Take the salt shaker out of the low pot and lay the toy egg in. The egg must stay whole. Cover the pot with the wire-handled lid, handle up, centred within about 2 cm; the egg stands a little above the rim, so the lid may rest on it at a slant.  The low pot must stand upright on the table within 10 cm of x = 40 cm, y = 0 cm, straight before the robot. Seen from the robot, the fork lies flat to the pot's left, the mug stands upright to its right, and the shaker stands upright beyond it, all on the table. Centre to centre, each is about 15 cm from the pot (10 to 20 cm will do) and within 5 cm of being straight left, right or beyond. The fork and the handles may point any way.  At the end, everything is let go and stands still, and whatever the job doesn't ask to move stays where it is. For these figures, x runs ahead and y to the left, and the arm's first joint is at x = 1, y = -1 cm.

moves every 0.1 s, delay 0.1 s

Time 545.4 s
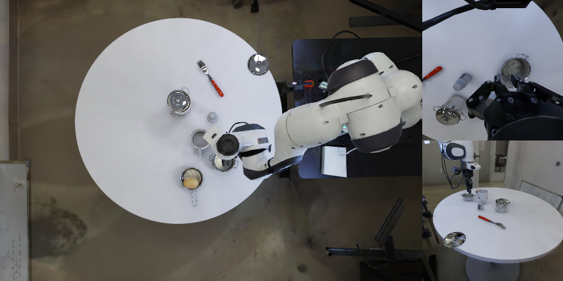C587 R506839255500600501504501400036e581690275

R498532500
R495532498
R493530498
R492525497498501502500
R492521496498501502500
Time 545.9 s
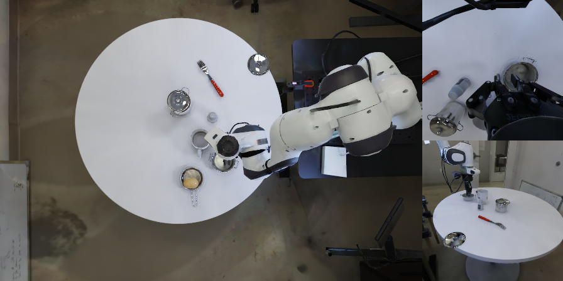C587 R508848256501600503505503400036e578694273

R492517496497501502500
R492514496497501502500
R493511496497500502500
R493509497498500502500
R493508497498500502500
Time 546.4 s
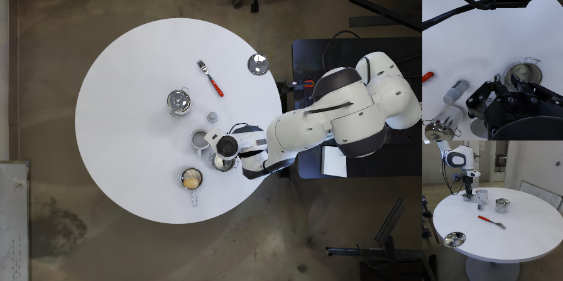C587 R508850256501600502504502400036e576696272

R494507497498500502500
R494507497498500502464
R495507498498499502464
R496505499499499501468
R498503500499499500478
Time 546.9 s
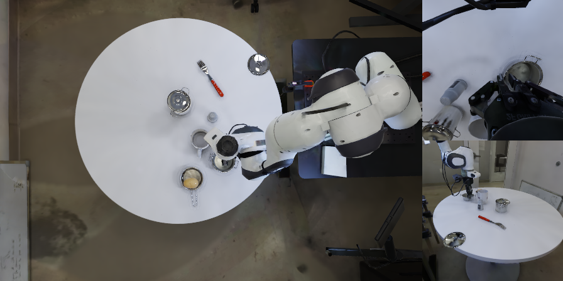C587 R506852255500600501504501400013e575697272

R499500500500500500488
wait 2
R502500500
R502500500
R502500500
R502500500
R502500500
R502500500
R502500500
R504490504
R506480508
R512476519
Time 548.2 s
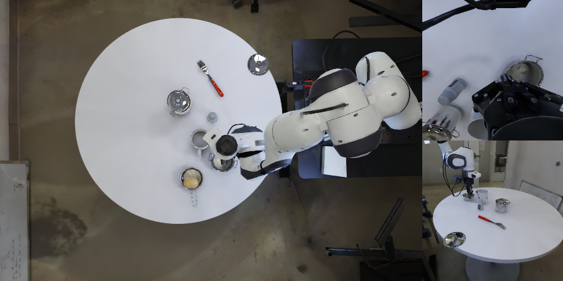C587 R505852255499600500504501400004e575697273

R519472530
R525473538
R528475542
R529479543
R527483544
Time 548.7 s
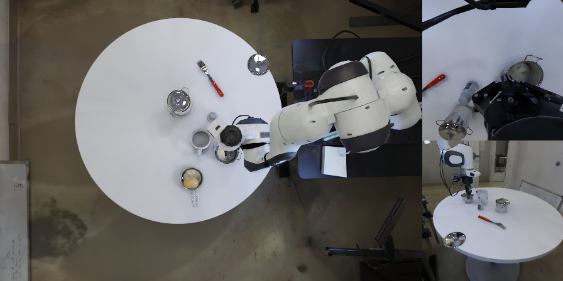C587 R511848267501600502502502400004e578692277

R526485544498498501497
R526487543498498502497
R525488542498498502497
R525488539498499502497
R524489537498499502497
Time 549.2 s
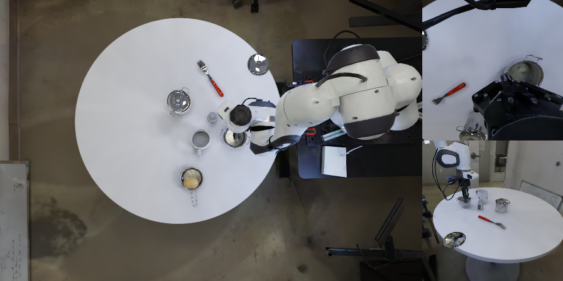C587 R520847284502600502503502400004e580688284

R524490536498499502497
R523492535498499503497
R521494532498499503497
R516494525498499503497
R513495520498498502497
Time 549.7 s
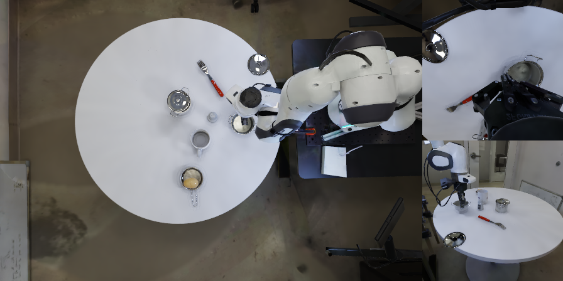C587 R528849298502600502503502400004e581687291

R509496515498498502497
R507497513498499502497
R505497511499499503497
R504498509499499503497
R503500506
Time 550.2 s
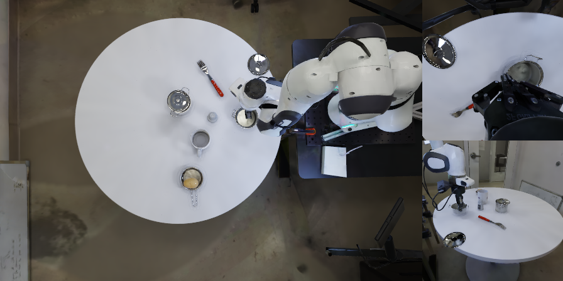C587 R531850303501600501503501400004e580687295

R501502504
R500505504
R499506504
R499505504
R498502503
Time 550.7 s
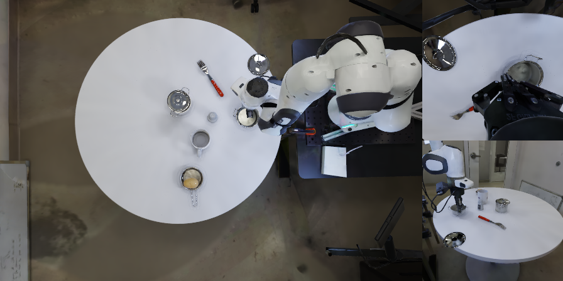C587 R532852303501600500504500400004e579688296

R497500502
R497500502
R497500502
R497500502
R498500503
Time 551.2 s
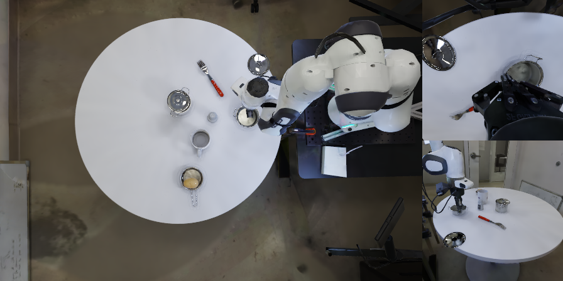C587 R532852303500600500504500400003e578688297

R499500502
hold
hold
hold
hold
